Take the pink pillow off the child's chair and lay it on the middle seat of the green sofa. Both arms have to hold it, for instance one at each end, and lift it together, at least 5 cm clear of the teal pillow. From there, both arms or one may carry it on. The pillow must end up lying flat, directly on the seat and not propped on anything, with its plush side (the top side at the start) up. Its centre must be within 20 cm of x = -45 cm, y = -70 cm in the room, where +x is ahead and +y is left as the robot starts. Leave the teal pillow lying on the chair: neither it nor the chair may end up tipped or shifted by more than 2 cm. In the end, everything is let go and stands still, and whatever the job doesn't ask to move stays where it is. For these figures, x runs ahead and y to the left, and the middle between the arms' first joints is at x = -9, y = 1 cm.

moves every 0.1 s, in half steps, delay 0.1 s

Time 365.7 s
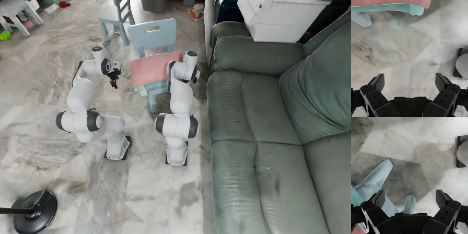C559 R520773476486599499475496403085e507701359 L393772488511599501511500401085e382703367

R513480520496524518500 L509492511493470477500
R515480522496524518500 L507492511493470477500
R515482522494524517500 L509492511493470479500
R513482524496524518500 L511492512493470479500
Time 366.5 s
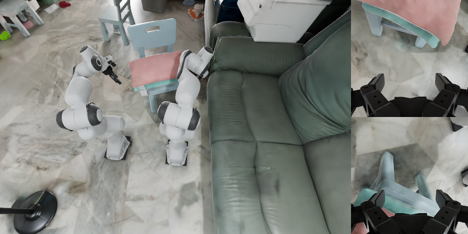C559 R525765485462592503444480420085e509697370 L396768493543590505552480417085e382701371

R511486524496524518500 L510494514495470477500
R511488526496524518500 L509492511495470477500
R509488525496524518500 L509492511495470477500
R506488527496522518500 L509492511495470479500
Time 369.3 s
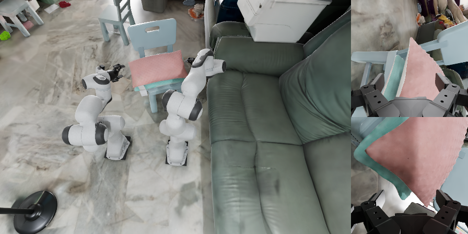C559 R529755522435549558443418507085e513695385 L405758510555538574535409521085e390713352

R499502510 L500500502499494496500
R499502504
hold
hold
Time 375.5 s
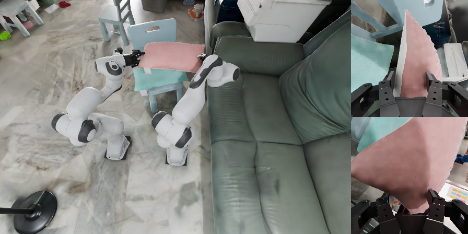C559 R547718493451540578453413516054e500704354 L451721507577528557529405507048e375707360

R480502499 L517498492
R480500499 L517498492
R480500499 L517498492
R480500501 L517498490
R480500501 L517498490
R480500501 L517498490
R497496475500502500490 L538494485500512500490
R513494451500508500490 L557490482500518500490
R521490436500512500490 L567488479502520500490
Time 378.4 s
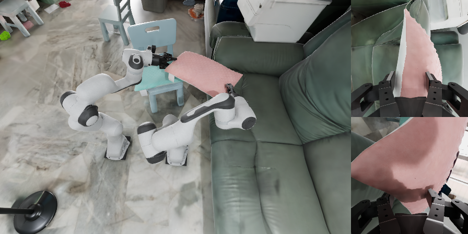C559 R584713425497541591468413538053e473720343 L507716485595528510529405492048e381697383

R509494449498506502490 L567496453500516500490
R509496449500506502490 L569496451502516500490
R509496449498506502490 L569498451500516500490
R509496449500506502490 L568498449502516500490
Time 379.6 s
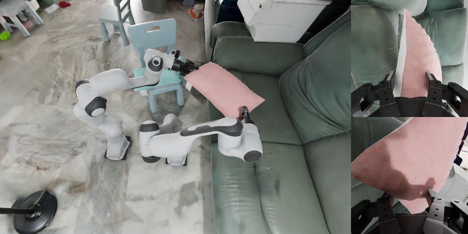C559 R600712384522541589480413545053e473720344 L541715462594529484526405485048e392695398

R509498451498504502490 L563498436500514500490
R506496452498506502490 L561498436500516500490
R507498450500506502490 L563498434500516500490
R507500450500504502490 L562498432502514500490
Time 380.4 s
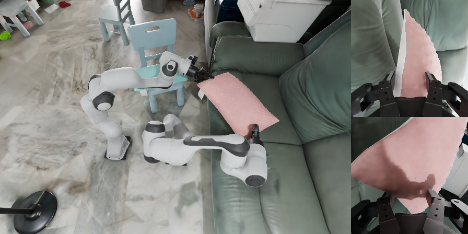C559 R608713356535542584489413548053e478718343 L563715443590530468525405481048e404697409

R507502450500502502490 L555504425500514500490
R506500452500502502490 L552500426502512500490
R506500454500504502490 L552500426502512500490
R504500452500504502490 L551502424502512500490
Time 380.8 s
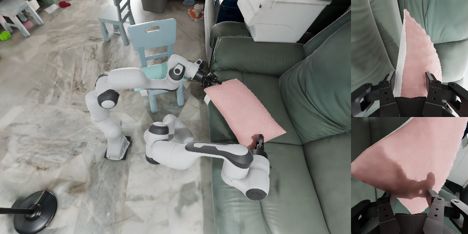C559 R612713342541542581493413549053e482717341 L573715432587530462524405479048e410700414

R504502452499504504490 L551504424500514500490
R504502452499502504490 L549504424500514500490
R504502454499502504490 L547504422502514500490
R503504452501504504490 L545502421502512500490
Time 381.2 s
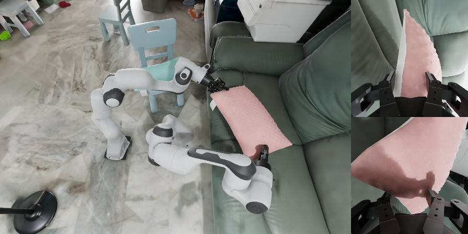C559 R614714330546543578497413550052e485717339 L581716423584530456523405478048e417703418

R503506452501504504490 L543506419502512502490
R503506452499504504490 L543508419502512502490
R502502454500502502490 L543508419500512500490
R502504454500502502490 L539508419500512500490
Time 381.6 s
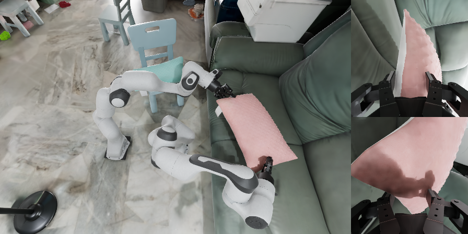C559 R616716314551544574502413550052e491719335 L590718409580532450523405477048e426708419

R501508452501502504490 L538510416502512502490
R499510451501502504490 L538510416502512502490
R497510451501502504490 L536512414502512502490
R496512453499502504490 L532516414500512502490
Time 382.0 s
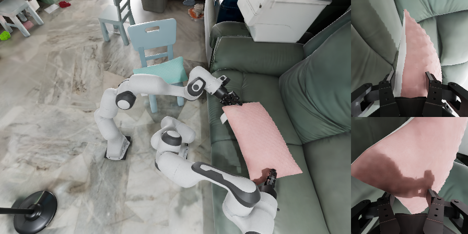C559 R617719300555545570507413550052e496722331 L597720397576533444523406475047e435714418

R494512455501502504490 L530514415502512502490
R494516453501502504490 L528518415502512502490
R494518453501502504490 L526520413502510502490
R494518455501500504490 L524524412500510502490
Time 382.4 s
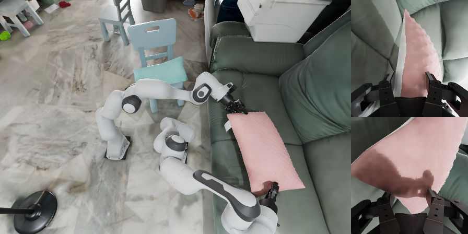C559 R617723286559546567512414549052e501726327 L603723384572535440523406474047e443721415

R492524456501500504490 L521528416502510502490
R489528460501500504490 L517532418502510502490
R488528466501500504490 L514532423502510502490
R490514485 L508520441500508500490
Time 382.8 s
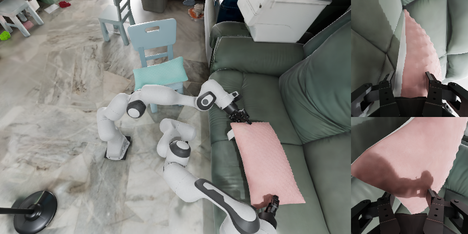C559 R616729274561547564516414548052e506731323 L608729372568536436524407473047e449727411

R494514497502496502490 L504520452500506498490
R494518501 L502524456
R492522497502498502490 L503526452502506498490
R494516499 L502520454
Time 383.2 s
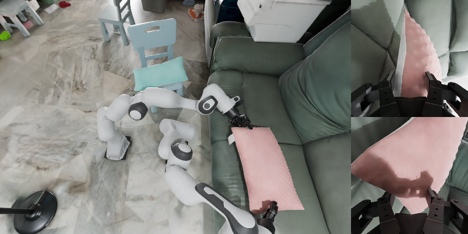C559 R615733269562547563517414548052e508734321 L609734367566536435524407472047e452730410

R495508505 L501514460
R497504510 L499510466
R496508512 L499512466
R496512512 L499518466
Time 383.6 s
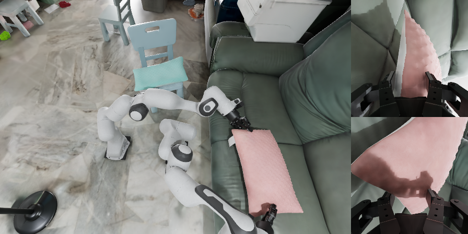C559 R615735267562547563518414548052e509735320 L610736365566536435523407472047e452731409

R497516510 L499524464
R497522510 L497526463
R497522510 L497526463
R497520510 L495522463
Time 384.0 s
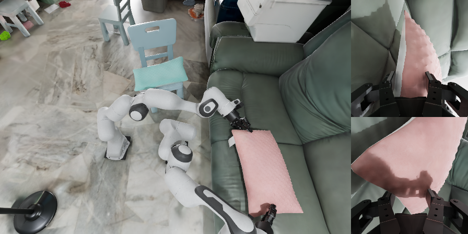C559 R615736267562547563517414547051e508736320 L610737365567536435522407472047e453731409

R497518510 L495520461502506502490
R497518510 L495518461502506502490
R497518510 L495518461502506502490
R499518510 L495518461
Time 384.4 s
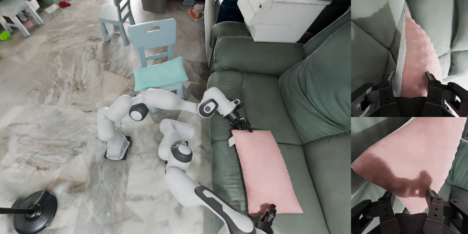C559 R615736267562546563517413547050e508736320 L610737365567535434522407472047e453731409

R499518510 L493518461
R499518510 L493516461
R499518510 L493516461
R502506502500500502517 L496504485500502500520
R505496495500502500517 L499490510500500500520
R499492478500510500517 L486488528500500500520
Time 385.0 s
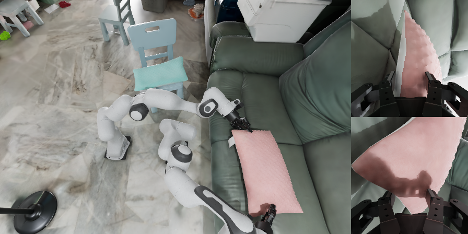C559 R615736267562546563517413547054e508736320 L610737365567535434522406473050e452731410

R491494460500518502510 L476490545502500500513
R478492453498524502500 L466494546
R477488461498522500500 L469492532
R486488472500518500500 L474492525
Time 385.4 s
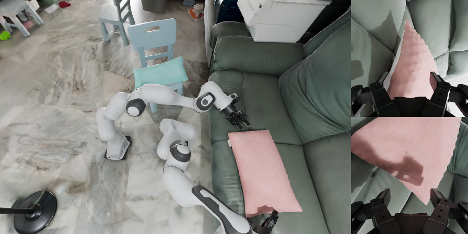C559 R613733259570547554523414545067e506735320 L605734374566535434523407473067e447725414

R494496485502510500500 L486500514
R485486480500514500500 L476488515
R470472470500524500500 L463470519
R468478480498518502500 L469476518
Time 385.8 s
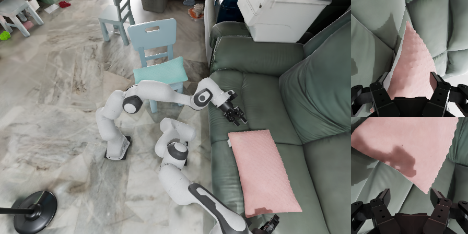C559 R611730254576546546527413541067e501732322 L600730378566535434523406473067e443721416

R486498498 L489498507
R508508499 L509518495
R505504495 L506510497
R493500493
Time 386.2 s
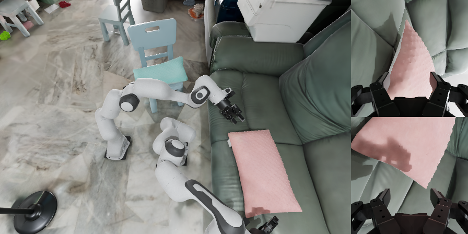C559 R609729253578547542530414541067e498730324 L597729380566536434523407473067e439717417

R493500495
R498502498 L502506498
L502504500
hold
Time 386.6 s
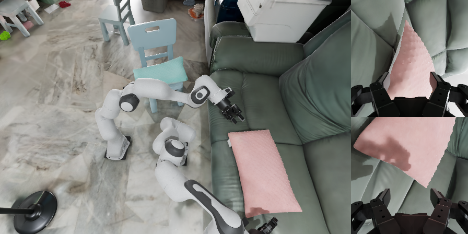C559 R608728253578547542530414541067e498730324 L597728380566536434523407472067e439717417

hold
hold
hold
hold
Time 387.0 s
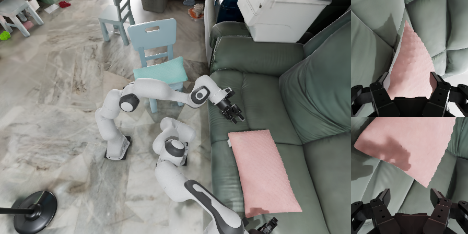C559 R608729252578547542530414541067e498730324 L597728380566536434522407472067e439717417

hold
hold
hold
hold
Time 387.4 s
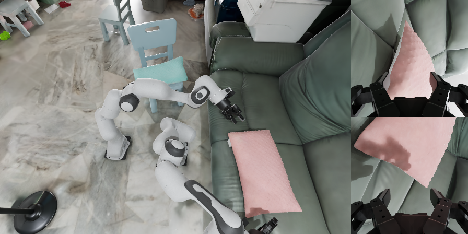C559 R608729252578547542530414541067e498730324 L598729380566536434522407472067e439717417

hold
hold
hold
hold
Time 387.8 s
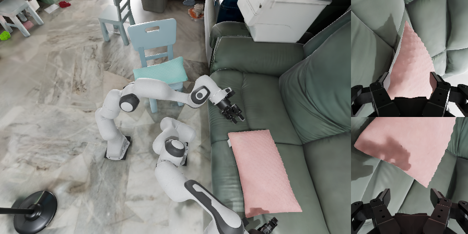C559 R608729252578547542530414541067e498730324 L598729380566536434522407472067e439717417

done
